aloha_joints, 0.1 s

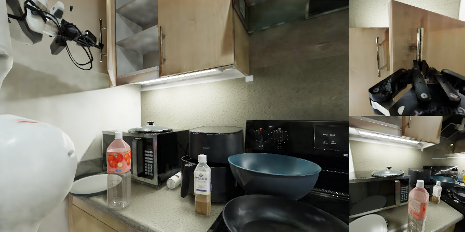R joints 15 -6 44 -91 -74 107 85, 475 420 655, 96 -21 -17, 22 98 0, 13. Camera -39 -291 316, 86 51 0, 51 -86 -1
[0.268, -0.113, 0.763, -1.586, -1.295, 1.875, 1.478, 0.15]

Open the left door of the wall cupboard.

[0.335, 0.030, 0.872, -1.458, -1.412, 1.645, 1.493, 0.00]
